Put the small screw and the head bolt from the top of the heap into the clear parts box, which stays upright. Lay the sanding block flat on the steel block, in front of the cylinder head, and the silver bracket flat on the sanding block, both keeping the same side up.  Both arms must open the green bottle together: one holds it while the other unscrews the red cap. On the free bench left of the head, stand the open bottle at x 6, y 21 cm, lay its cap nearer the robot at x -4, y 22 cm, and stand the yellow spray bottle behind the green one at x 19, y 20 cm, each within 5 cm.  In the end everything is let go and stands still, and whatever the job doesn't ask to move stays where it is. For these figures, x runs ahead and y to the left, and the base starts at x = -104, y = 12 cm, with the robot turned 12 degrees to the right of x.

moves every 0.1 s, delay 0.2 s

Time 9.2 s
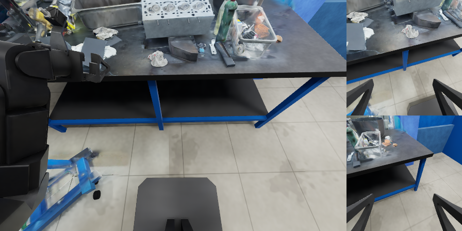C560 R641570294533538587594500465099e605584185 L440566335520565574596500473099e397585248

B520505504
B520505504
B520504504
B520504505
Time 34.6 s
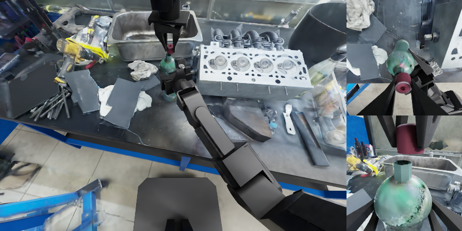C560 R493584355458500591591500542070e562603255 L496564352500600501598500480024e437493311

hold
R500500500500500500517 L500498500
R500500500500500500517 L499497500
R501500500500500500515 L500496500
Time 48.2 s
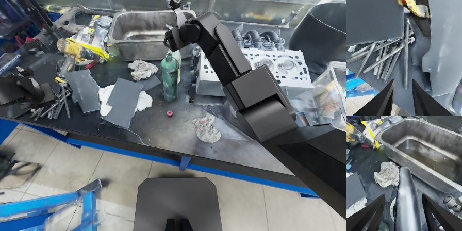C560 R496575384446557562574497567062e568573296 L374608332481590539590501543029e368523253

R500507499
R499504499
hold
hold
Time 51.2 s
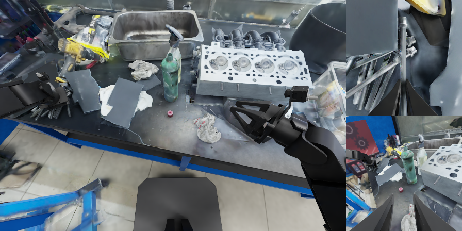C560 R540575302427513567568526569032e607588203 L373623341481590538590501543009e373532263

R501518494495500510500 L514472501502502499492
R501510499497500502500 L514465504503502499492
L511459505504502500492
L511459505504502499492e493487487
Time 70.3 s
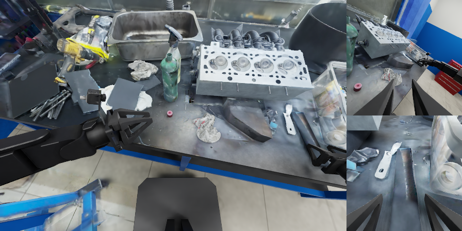C560 R635619288507550586600500492071e605575177 L483573294592506539538455419028e371545248

R504507517
R505508516
R503504510
R502502503
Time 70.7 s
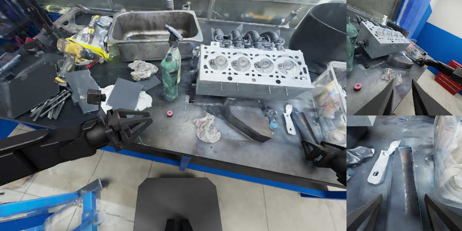C560 R636624294507550586600500492071e607578183 L483573294592506539538455419028e371545248

R501502499
R501502499
R501502499499500500460
R501502499499500500460
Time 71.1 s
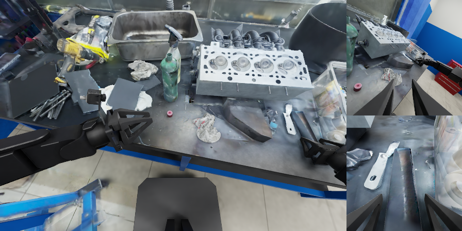C560 R637624296507549587600500492071e608579185 L483573294592506539538455419028e371545248

R500502499499500500460
R499502498499500500460
R499502498499500500460
R499502499499500500460
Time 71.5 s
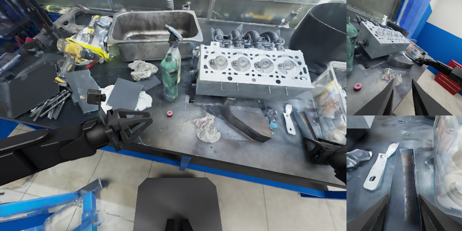C560 R637624296507549587600500492050e608579185 L483573294592506539538455419028e371545248

R499495500
R498490499
R496484500
R494479500
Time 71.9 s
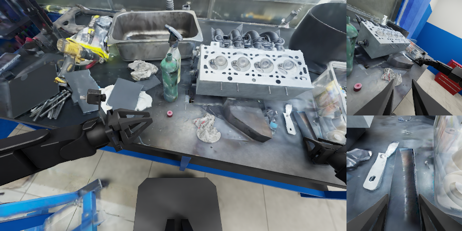C560 R637624296507550586600500492050e608579185 L483573294592506539538455419028e371545248

R490475503
R489470506504499500490
R492473507506499500490
R496477507506499499490
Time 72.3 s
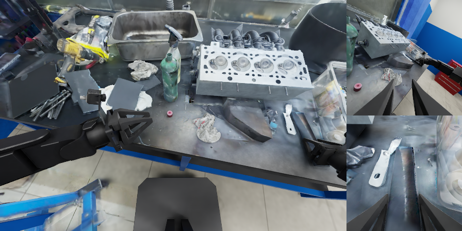C560 R635623295507555583600500492050e608578184 L483573294592506539538455419028e371545248

R499482505505500499490
R499482505505499499490
R499482505505499499490
R500482506505500499490
R499487504504500499490
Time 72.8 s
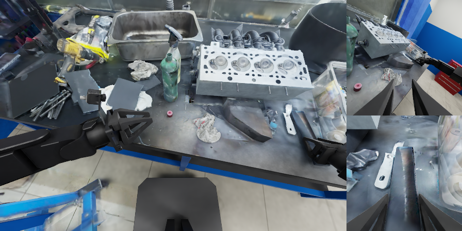C560 R633620295506554584600501492050e608578183 L483573294592506539538455419028e371545248

R499493502
R500496501
R500498501
hold
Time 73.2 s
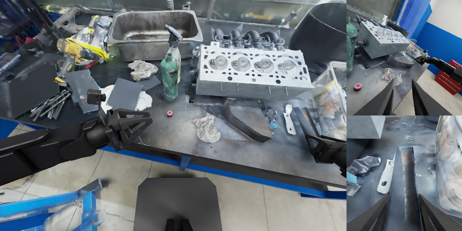C560 R633617297506551586600500493050e607578183 L483573294592506539538455419028e371545248

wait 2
R488493496500499500490
R476487492500498500490
R457479488500496500490
R446474486501495500490
R438470493502494500490
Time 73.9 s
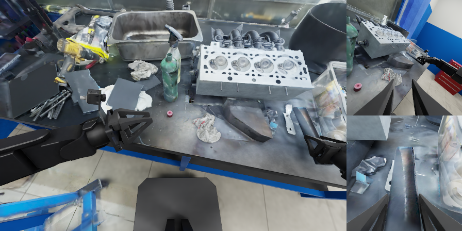C560 R628614294506552585600500494050e604578180 L483573294592506539538455419028e371545248

R436473500502494500490
R434481514503493500490
R433488522502493500490
R440491529502494501490
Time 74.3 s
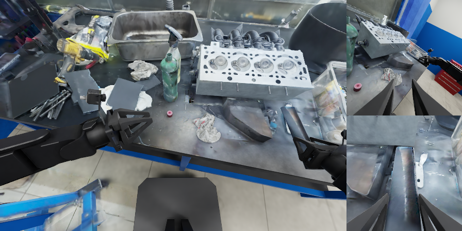C560 R607605291502552585600499498050e595580174 L483573294592506539538455419028e371545248

R447491529503495501490
R463498521503496501490
R475505513502497502490
R488512506
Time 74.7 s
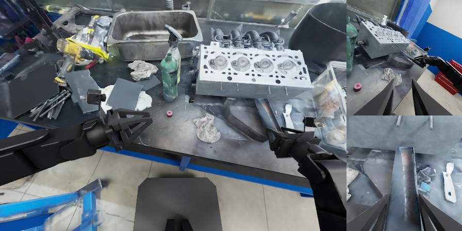C560 R585604300496551586600499505050e588589181 L483573294592506539538455419028e371545248

R494515505
R497518503
R497518503
R497513502
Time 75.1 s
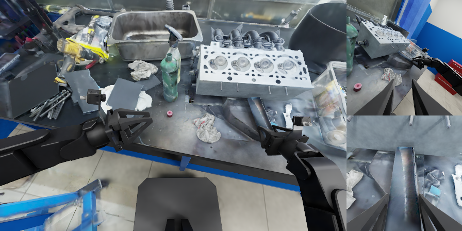C560 R582606301495550587600499506050e585591182 L483573294592506539538455419028e371545248

R497508502
R497504502499499500520
R497504502499499500520
R497504502499500500518
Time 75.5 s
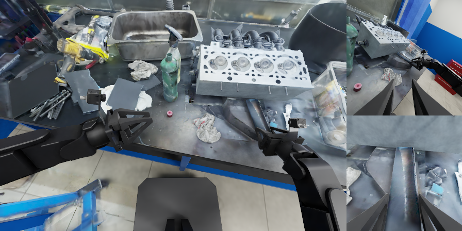C560 R582609302495550586600500506050e584592183 L483573294592506539538455419028e371545248

R497505501
R497505500
R499505500
R499503500
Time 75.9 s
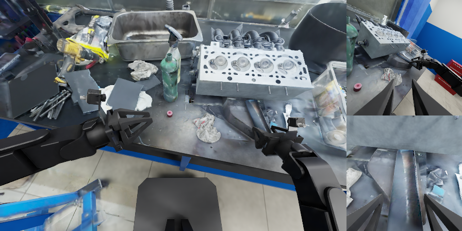C560 R581609302495549587600499506068e584592183 L483573294592506539538455419028e371545248

R500503500
R500503499
R501502499
hold
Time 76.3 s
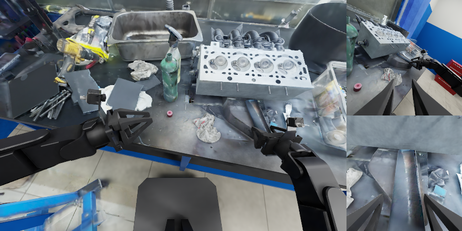C560 R581609302495549587600500506068e584592183 L483573294592506539538455419028e371545248

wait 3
R500487493
R501474486
R517462485499502500500
R538461487495505499500
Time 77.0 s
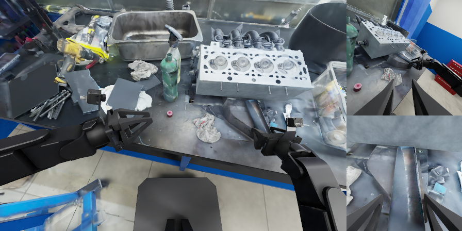C560 R581609301495552585600500506068e585592183 L483573294592506539538455419028e371545248

R558466497493508497490
R565471502491510497490
R567486512491510498490
R568500519491510498495
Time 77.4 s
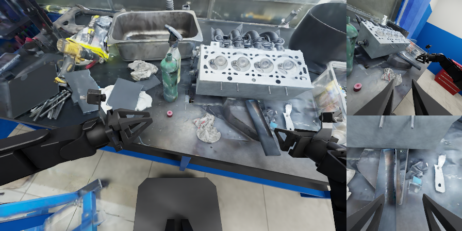C560 R596599296501563578600503496061e594587183 L483573294592506539538455419028e371545248

R554527525492508500500
R538542531495505500500
R523546525495504501500
R515538520496503501500
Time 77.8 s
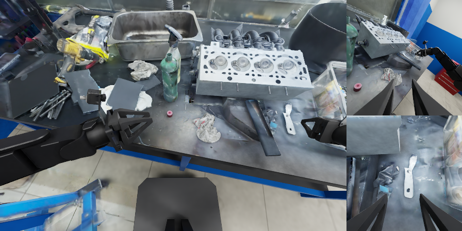C560 R619602304512570570599500484054e606585194 L483573294592506539538455419028e371545248

R509518510
R503505504
R501498501
R500497501
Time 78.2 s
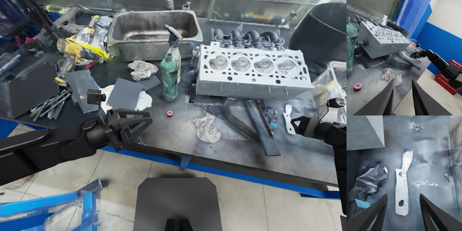C560 R624615310513574566598500480054e607588201 L483573294592506539538455419028e371545248

R500497501
R500497501
R500497501
R500497500
R500498500
R501498500
R500498500
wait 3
R499508506500499500500
R499517512
R501522512498500501500
R502520510
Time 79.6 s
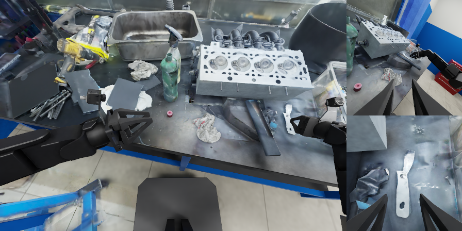C560 R624615312513572568598499482054e607588202 L483573294592506539538455419028e371545248

R502517509
R502516509
R502515509
R502515508
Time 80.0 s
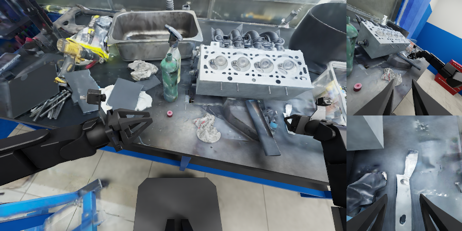C560 R624621317513573567598499482054e607589207 L483573294592506539538455419028e371545248

R502511505
R501507501
R500505500
R500504500
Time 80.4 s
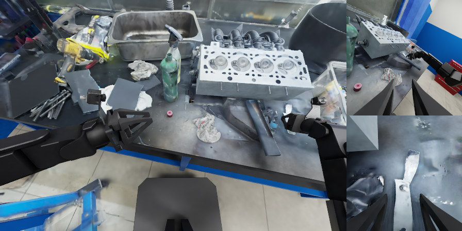C560 R625624319513573567598499482054e607590210 L483573294592506539538455419028e371545248

R500504500499500501460
R500504500499500501460
R500503500500500501461
R500502500500500501473
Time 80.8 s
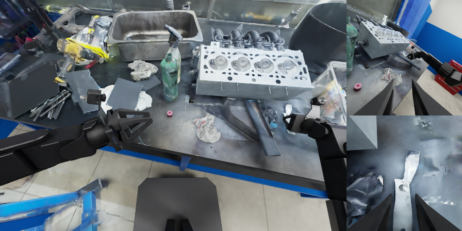C560 R625625319513573567598499482033e607590210 L483573294592506539538455419028e371545248

R500502499500500501473
R500502499500500500473
R500495498
R500487498
R499478495
R497472493
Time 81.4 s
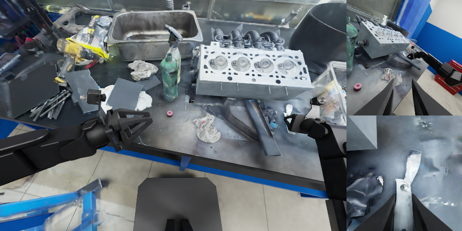C560 R625625319512574566598500482028e607590210 L483573294592506539538455419028e371545248

R499476495
R500484499
R501489501
R501490500
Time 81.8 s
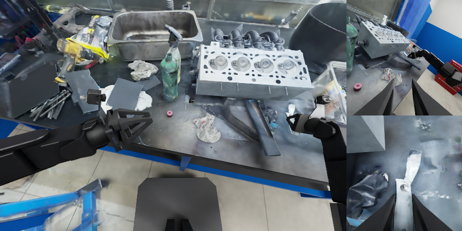C560 R624620317511575566598501483028e608589208 L483573294592506539538455419028e371545248

R501492500
R500496500
R500498500
hold
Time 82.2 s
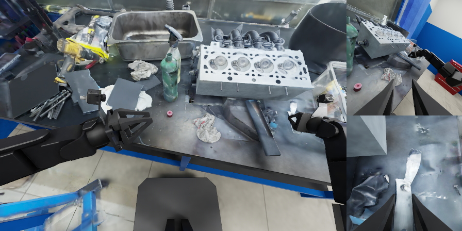C560 R624618317512573567599500483028e608589207 L483573294592506539538455419028e371545248

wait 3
R496492487
R492484475
R485475459500498500490
R480469452
R466468456501496499490
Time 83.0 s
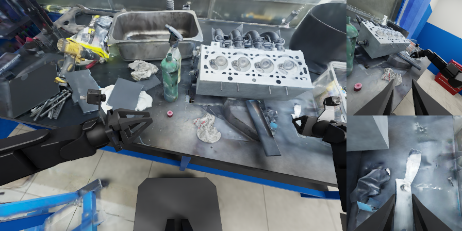C560 R623615312512574566599499483028e608587203 L483573294592506539538455419028e371545248

R453470465502493500490
R439477489503487501490
R435485506502483500490
R435495517501483500490
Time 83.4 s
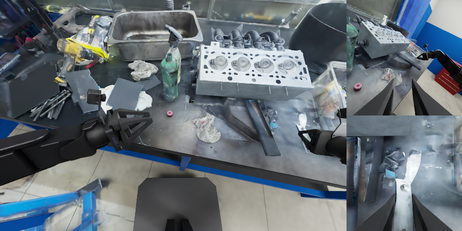C560 R610603294507574566600500490028e604583186 L483573294592506539537455419028e371545248

R439496521502485501490
R454500517502489502490
R470504512501493501490
R485510506
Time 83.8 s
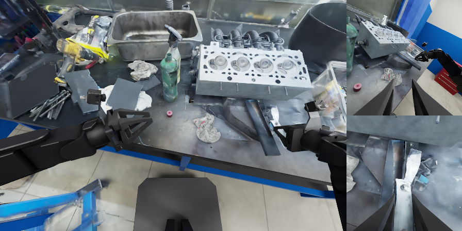C560 R589601298494574567599499510028e603586191 L483573294592506539538455419028e371545248

R491512504
R497516502
R498518501
R499514500
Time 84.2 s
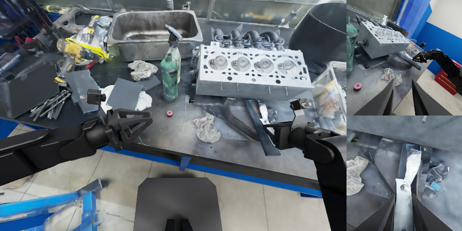C560 R581602301489573568599499517028e601589194 L483573294592506539538455419028e371545248

R498510499
R498507499499501501523
R498506499499501501523
R499505499499500500519
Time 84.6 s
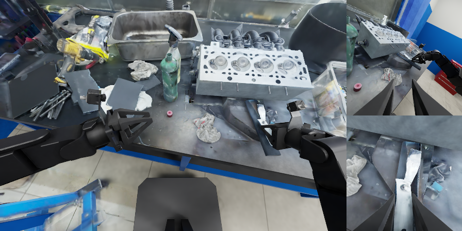C560 R581605301489573568599499517028e600589194 L483573294592506539538455419028e371545248

R500503499
R500502499
hold
hold
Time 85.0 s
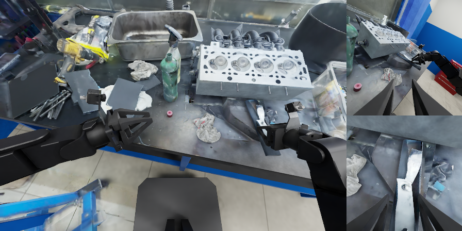C560 R581606301489573567599500517048e599590194 L483573294592506539538455419028e371545248

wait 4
R501488496
R502476492
R510462491503504500500
R522456493506508499500
R539465499508515499495
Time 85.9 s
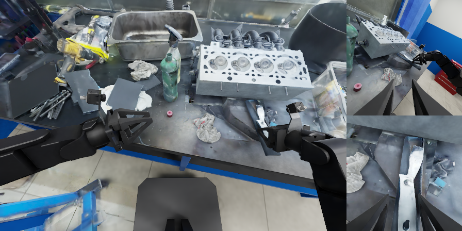C560 R581603298489575565599501515048e600589193 L483573294592506539538455419028e371545248

R554477503509522498495
R554490506508524498494
R548501508506524499500
R544507512507524499495
